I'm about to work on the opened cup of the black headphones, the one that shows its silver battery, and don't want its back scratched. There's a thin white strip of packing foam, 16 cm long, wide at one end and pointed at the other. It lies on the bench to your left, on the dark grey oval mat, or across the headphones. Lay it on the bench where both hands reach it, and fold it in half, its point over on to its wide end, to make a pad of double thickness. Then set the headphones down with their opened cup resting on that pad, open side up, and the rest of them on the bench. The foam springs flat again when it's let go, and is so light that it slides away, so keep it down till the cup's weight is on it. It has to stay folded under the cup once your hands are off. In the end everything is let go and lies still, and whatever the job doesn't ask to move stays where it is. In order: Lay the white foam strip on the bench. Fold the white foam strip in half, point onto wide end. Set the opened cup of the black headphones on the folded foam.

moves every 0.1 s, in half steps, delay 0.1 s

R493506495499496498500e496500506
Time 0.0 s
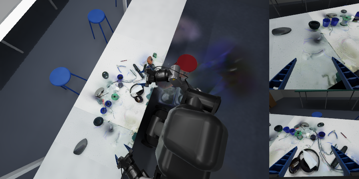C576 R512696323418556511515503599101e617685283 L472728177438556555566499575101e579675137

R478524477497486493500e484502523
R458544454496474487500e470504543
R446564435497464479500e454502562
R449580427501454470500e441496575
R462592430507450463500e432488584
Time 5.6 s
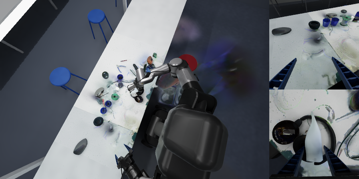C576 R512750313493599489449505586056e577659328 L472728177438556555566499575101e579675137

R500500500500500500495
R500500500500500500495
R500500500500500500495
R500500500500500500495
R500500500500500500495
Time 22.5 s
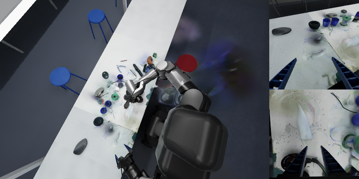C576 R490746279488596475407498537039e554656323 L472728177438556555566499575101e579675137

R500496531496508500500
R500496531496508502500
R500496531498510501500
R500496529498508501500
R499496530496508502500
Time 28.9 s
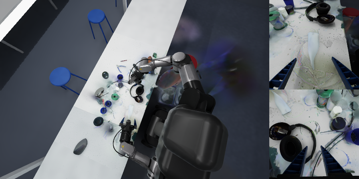C576 R499742323471591470428500569039e578648333 L490753238511562578599500485100e539695158

L499508498500500500493e483496475
L497508499500500500493e477492467
L497510495500502500493
L497508499500500500493
L496508497500500500493
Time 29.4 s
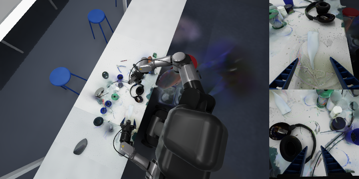C576 R499742323471591470428500569039e578648333 L490755238512561578599500485089e536694154

L496508497500500500493e475492472
L495508498500500500493e471490467
L497510495498502501493
L496506497498500501493
L496506497500500500493
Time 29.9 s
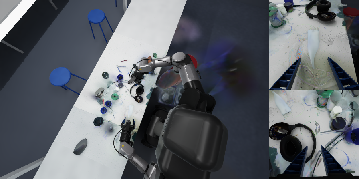C576 R499742323471591470428500569039e578648333 L490757238512561578599500485076e533693150

L496508497500500500493e483494488
L494508496500500500493e482494486
L496508495498502501493
L495508498498500501493
L496506500500500500493
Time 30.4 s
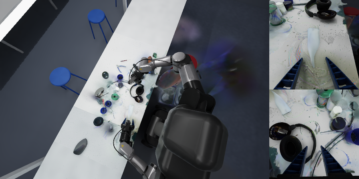C576 R499742323471591470428500569039e578648333 L489759237512561578599499485064e531693148

L497506499501500502493
L498504501501500502493
L498506501500500500493e489496490
L500506500500500500493e486494489
L497506499498500501493
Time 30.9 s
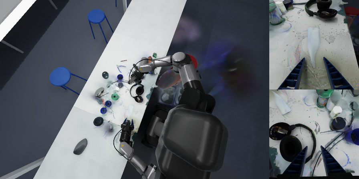C576 R499742323471591470428500569039e578648333 L489760238512561578599500485052e530692148

L497506499500500500493
L496508497500500500493
L498510496497500499493
L498510496497500499493
L499510494498500501493
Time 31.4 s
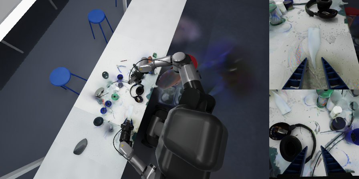C576 R499742323471591470428500569039e578648333 L489760238512560579599500485040e529692148

L503510492498500501493
L503510492497498499493
L501510493497498499493
L501510493496500500493
L501510493496500500493
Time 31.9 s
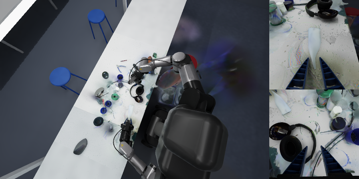C576 R499742323471591470428500569039e578648333 L489760238512560579599500486028e529692148

L503508492498500501493
L503508492498500501493
L503510492497500499493e494496492
L500510491497500499493e492496493
L500510491496502500493
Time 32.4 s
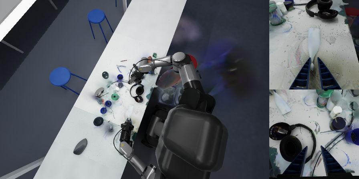C576 R499742323471591470428500569039e578648333 L489760239511560579599500486019e529692147

L500510491496500500495
L500500500500500500495
L500500500500500500506
hold
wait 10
L500456491
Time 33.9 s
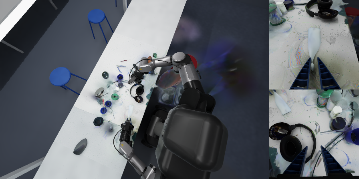C576 R499742323471591470428500569039e578648333 L489760239512560579599500486018e528691146

L498410483
L492390479
L495394476
L494402465499502503500
L494406456
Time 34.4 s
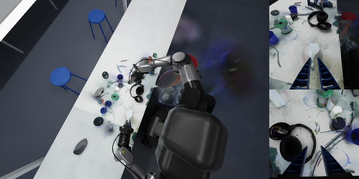C576 R499742323471591470428500569039e578648333 L488738234512561579599498486018e528687137

L491418435
L490430418499502503500
L492464446
L495488485
L503496501
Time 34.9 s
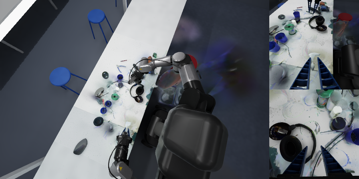C576 R499742323471591470428500569039e578648333 L487722220512561578599499485018e528680126

hold
hold
hold
hold
hold
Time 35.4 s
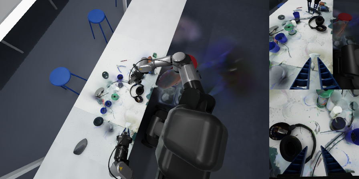C576 R499742323471591470428500569039e578648333 L487722220512561578599499485018e528680126

hold
hold
hold
hold
hold
